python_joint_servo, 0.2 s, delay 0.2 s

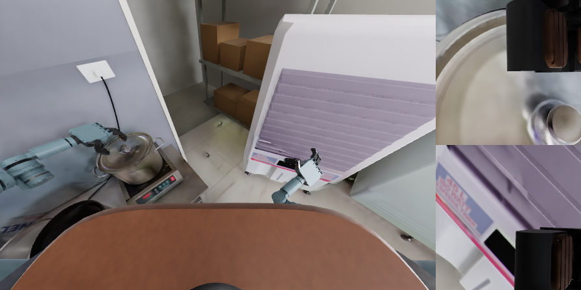R joints 111 -89 30 36 -67 -102 -15, 461 -459 309, 68 20 -71, -22 97 7, 144, tips -79 -43 124, -125 -203 92, -100 -217 86, -14 -81 62, 5 -92 53. L joints -151 -14 2 78 145 -24 -28, 483 585 422, -10 27 -96, 99 -5 -11, 97, tips -77 62 115, -97 170 112, -73 184 109, -12 82 61, 8 92 54. Torso joints 27. Base. Camera 63 -2 929, 64 1 -77, 0 -100 -1
right.servo_j([1.936, -1.559, 0.520, 0.627, -1.165, -1.785, -0.267])
right.gripper.move(0.144)
right.move_thumb(-0.079, -0.043, 0.124)
right.move_index(-0.125, -0.203, 0.092)
right.move_middle(-0.100, -0.217, 0.086)
right.move_ring(-0.014, -0.081, 0.062)
right.move_little(0.005, -0.092, 0.053)
left.servo_j([-2.641, -0.252, 0.040, 1.363, 2.533, -0.413, -0.481])
left.gripper.move(0.097)
left.move_thumb(-0.077, 0.062, 0.115)
left.move_index(-0.097, 0.170, 0.112)
left.move_middle(-0.073, 0.184, 0.109)
left.move_ring(-0.012, 0.082, 0.061)
left.move_little(0.008, 0.092, 0.054)
torso.move(0.027)
base.move(0.000, 0.000, 0.000)

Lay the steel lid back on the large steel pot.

right.gripper.move(0.145)
right.move_index(-0.125, -0.204, 0.091)
right.move_middle(-0.101, -0.217, 0.086)
left.servo_j([-2.669, -0.064, 0.103, 1.476, 2.549, -0.491, -0.500])
left.gripper.move(0.101)
left.move_thumb(-0.076, 0.062, 0.115)
left.move_index(-0.096, 0.170, 0.112)
left.move_middle(-0.073, 0.183, 0.109)
left.move_ring(-0.012, 0.082, 0.060)
base.move(0.000, 0.000, 0.004)
